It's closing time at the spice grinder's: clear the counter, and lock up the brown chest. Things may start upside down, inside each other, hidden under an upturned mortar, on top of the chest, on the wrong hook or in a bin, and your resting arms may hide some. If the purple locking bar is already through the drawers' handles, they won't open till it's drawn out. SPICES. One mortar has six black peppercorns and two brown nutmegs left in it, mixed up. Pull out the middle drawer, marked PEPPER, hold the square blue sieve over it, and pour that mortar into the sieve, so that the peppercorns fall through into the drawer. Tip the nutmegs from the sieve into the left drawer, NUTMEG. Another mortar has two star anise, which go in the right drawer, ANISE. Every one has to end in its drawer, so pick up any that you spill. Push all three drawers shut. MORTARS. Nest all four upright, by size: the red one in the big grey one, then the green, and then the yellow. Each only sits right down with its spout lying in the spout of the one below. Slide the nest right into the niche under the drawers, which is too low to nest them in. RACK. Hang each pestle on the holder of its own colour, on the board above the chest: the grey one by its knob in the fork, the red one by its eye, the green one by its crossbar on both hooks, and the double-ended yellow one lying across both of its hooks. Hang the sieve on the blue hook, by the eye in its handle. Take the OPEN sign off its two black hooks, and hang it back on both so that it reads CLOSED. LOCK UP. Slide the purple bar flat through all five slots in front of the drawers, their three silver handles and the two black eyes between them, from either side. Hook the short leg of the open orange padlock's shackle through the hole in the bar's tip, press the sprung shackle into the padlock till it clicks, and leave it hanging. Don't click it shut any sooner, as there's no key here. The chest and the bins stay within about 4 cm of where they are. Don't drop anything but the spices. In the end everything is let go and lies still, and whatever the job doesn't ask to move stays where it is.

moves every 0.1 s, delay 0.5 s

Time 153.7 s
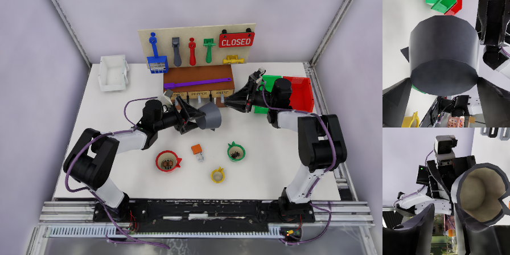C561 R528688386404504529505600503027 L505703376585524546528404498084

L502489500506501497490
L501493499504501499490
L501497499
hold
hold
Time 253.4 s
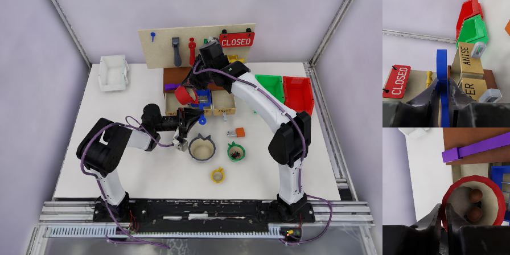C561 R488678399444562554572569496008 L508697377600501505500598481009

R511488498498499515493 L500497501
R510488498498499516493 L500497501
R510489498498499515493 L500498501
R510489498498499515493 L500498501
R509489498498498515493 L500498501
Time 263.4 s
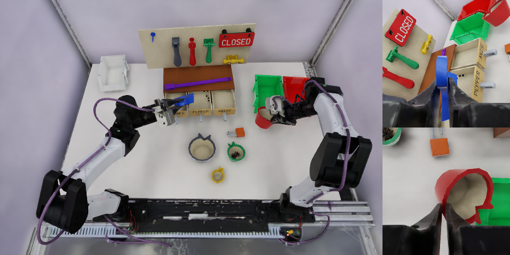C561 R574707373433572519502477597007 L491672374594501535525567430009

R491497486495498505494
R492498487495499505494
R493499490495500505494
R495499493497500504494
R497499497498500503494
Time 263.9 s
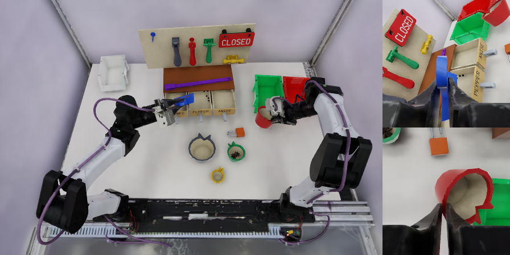C561 R574706373433572519500475597007 L491672374594501535525567430009

hold
hold
hold
hold
hold
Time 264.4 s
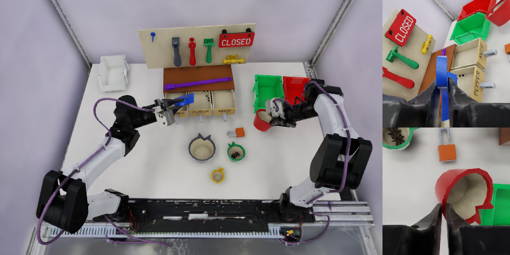C561 R572706370430570515500479598007 L491672374594501535525567430009

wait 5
R500504500502500498494
R500508498504500496494
R500515496507500493494
R501518494510500490494
R503518497513500487494
R503519500515500484494
R503522502515501483494
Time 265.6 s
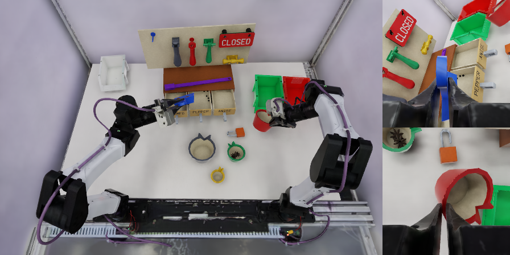C561 R571706369429569515500479598007 L491672374594501535525567430009

R505523504514502483494
R507516508512502486494
R509512511512503487494
R508510512511503488494
R507510510511503489494
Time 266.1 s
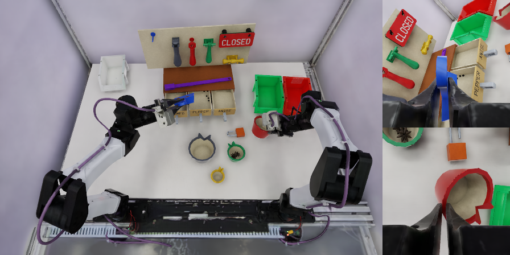C561 R570713364434572520497471596007 L491672374594501535525567430009

R506508509509502490494
R507507510509503490494
R507507510509503490494
R507507509510503490494
R507506509509503491494
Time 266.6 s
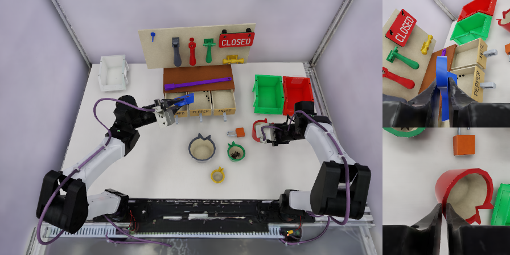C561 R570720362441576526493463592007 L491672374594501535525567430009

R507502511508503492494
R507499513507503493494
R507498513507503493494
R506498512506503494494
R506498511506502494494
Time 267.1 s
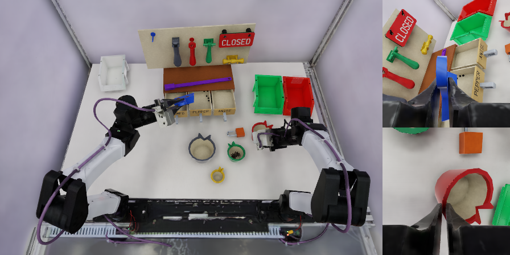C561 R570723361445578530491459591007 L491672374594501535525567430009

R506498511505502494494
R506498510505502495494
R505499508504502496494
R503499505503502498494
R502500503
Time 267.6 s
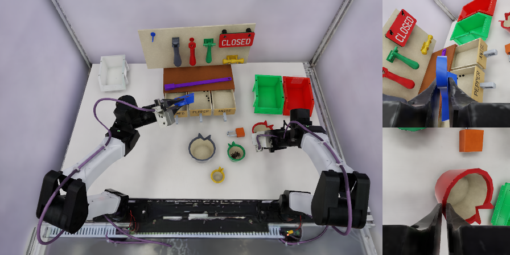C561 R570724361447578532490457590007 L491672374594501535525567430009

R500500501
hold
hold
hold
hold
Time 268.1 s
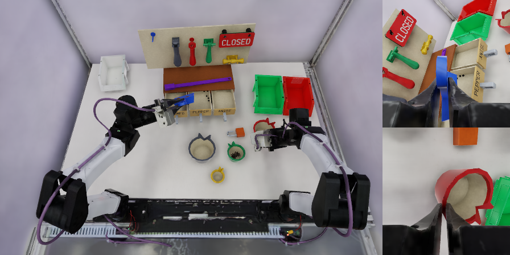C561 R572724363451579536490453588007 L491672374594501535525567430009

R499503499 L501500500498495504492
R500506499 L501500500496491509492
R500506500 L500500500496491509492
R500507500 L499497501496489512492
R500508502 L496502502494486514492
R500507502 L497506502493488512492
R500506501 L496507501495491509492
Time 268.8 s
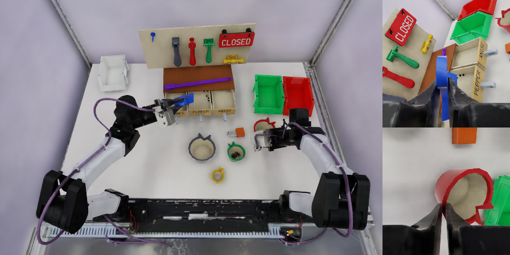C561 R572724364451579537490453588007 L491673374593503536525566430009

R500504502 L493507501496494506492
R500504501 L495504501498496504492
R500504501 L498499499
R500504500 L499495498
R499503500 L500493498
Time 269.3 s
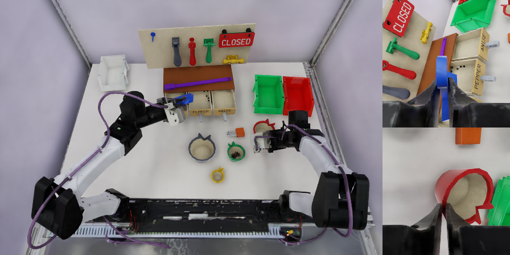C561 R572726363451579537490453588007 L493671374588515546525567430009

L500493498
L501495499
hold
hold
hold
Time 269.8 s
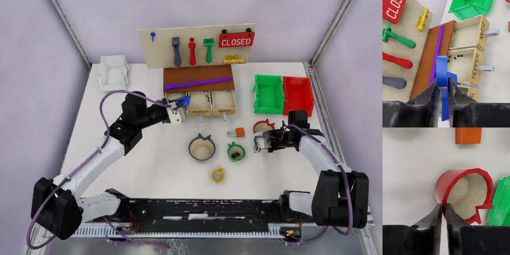C561 R572726364451579537490453588007 L491674375584521549525566429009

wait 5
R500501499499499500530 L498502505494500498492
R500501499499499500530 L497503510489500496492
R500501499499500500526 L495503514484500494492
L494505515481501493492
R501498499 L493506513479502492492
R501498499 L494507511478503492492
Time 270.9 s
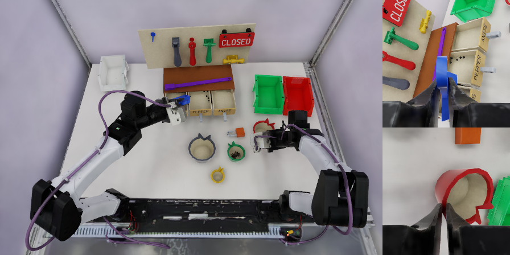C561 R572727364451579537490453587008 L491672374585520550525567430009

R502492498 L495505511478503492492
R502486496 L495504511478503492492
R502475494 L494503511477503491492
R503467493 L493503511477503491492
R503474493 L493503510476503491492
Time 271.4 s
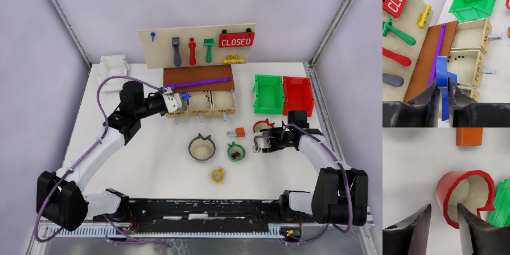C561 R572727364450579536490453588036 L490672381585522548530554421009

R503487492 L494503510476503492492
R502499491496500500500 L494504509476503492492
R502502492496500500500 L493505510476503491492
R502501495 L494507504481503493492
R501500496 L494507503481503494492
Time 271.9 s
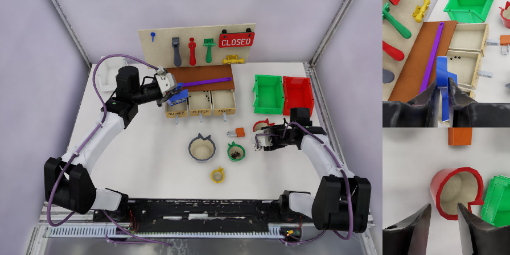C561 R572720364451578538490451586036 L487671388587524543534534412009

R502499498 L495505501483503494492
R501499499 L495503504483503494492
R501498501 L494505501486502495492
L495507500486502495492
L495507500486502495492
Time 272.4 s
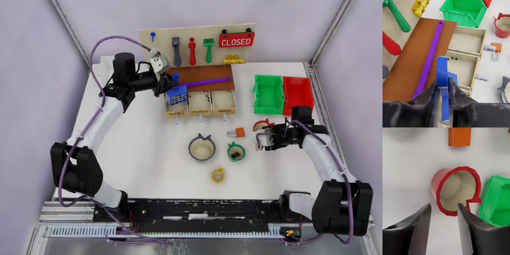C561 R571718362450579537489452587036 L485670394589525538536514408009

L495504502486502495492
L493505504486502495492
L494506501487502496492
L495506498489502496492
L497506495491502497492
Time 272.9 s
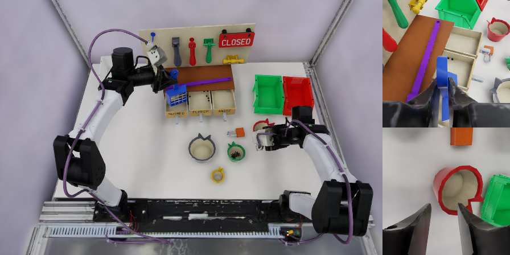C561 R572718362451579536489454588036 L484670397591525534535500407009

L497505495493502497492
L497505495493502498492
L496505496494502498492
L497505497495502499492
L498504498496501499492
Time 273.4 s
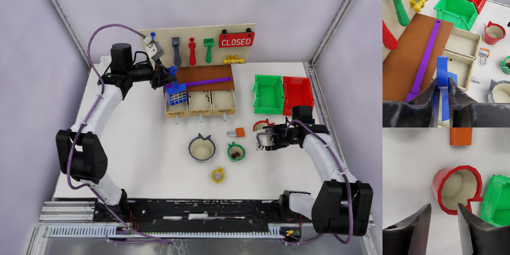C561 R572718362451579536489453588036 L483670400591525533535492407009

L500502498
hold
hold
hold
hold
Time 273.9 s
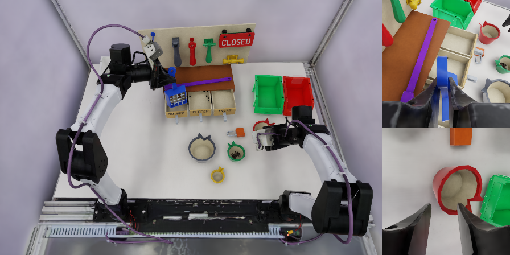C561 R572718362451579536489453588036 L482671399592525530534487407009

hold
hold
hold
L501495496504500502492
L503490492508500503492
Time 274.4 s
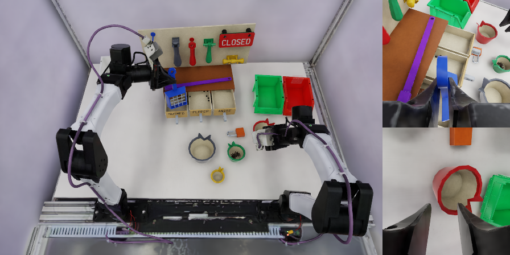C561 R572718362451579536489453588036 L482671398592525529533485407009

L504485487512499504492
L505480484516499506492
L505474483513499504492
L506474485509500502492
L497478498504500500492
L488476509502499499492
L480477522502499498492
L474488530500500498492
L473501531498501498492
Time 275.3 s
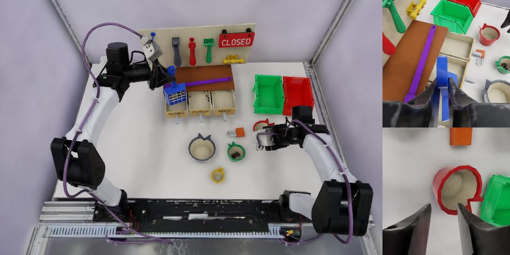C561 R572718362451579536489453588036 L483663395592523532533497406009

L476510531497501498492
L478511530497502498492
L484506524499502498492
L486507525
L487511524500502498492
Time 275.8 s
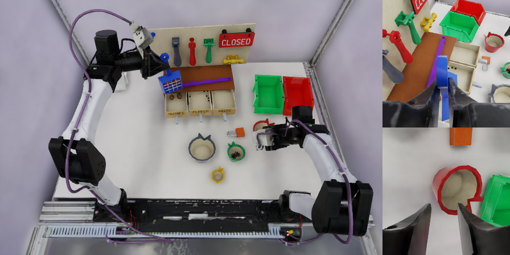C561 R572718362451579536489453588036 L477653401592519534535500406009

L489514526499501498492
L489517526
L493513519
L497509515501501499492
L499506512502501498492
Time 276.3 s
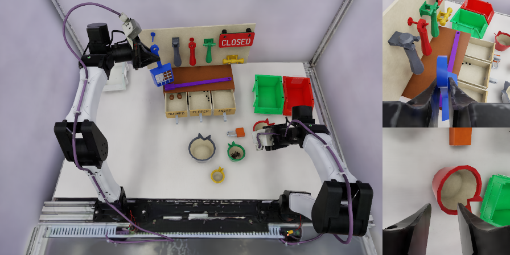C561 R572718362451579536489453588036 L469656413592518534536496407009

L500505512
L499506512
L499505512
L499503512
L499500512
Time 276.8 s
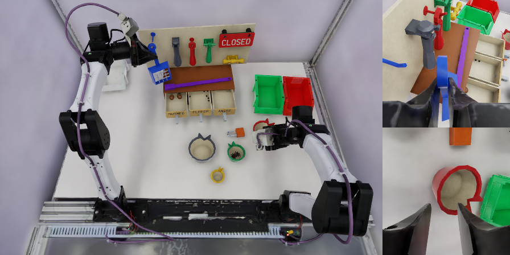C561 R572718362451579536489453588036 L465663421592518534536492407009

L499500511
L499501511
L499502508
L499503505
L499503502
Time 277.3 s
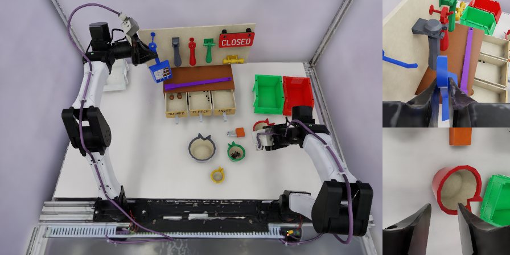C561 R572718362451579536489453588036 L465665425593516534535492407009

L500502501
L500502501
L499502501
L500502501
L500502501
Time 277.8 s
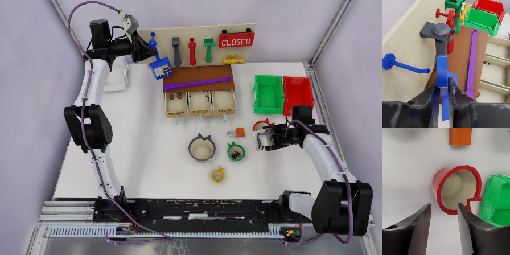C561 R572718362451579536489453588036 L465664427593515534535494407009

L500502501
hold
hold
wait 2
L499502501500499500492
L499504502
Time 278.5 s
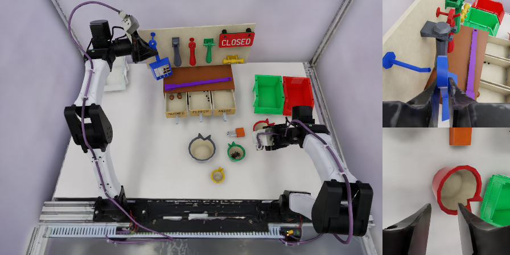C561 R572718362451579536489453588036 L465665428593515534535494407009

L499504504
L499504505
L499504507
L499502508
L499500506
L499499503
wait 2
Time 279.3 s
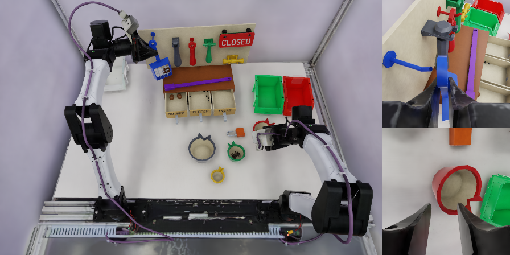C561 R572718362451579536489453588036 L465665428593515534535493407009

L499501503
L499502506
L499504509
L499506510
L499507507
L499506506
L500507507
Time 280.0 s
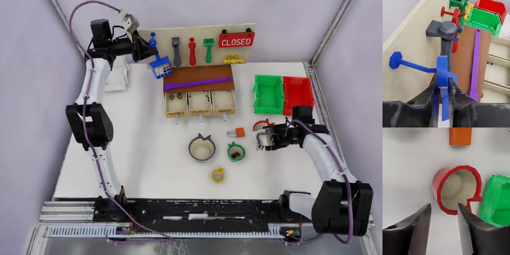C561 R572718362451579536489453588036 L465665430593515534535494407009

L500505508
L500505507
L500504503
L500503501
L500502500
